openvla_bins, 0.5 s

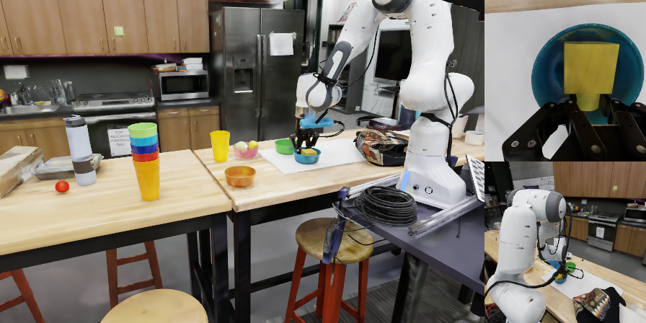R 267 -34 1427, 0 94 35, -96 10 -26, 34. Camera 510, -1 -94 -35

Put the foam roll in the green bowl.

123 85 121 127 122 125 0
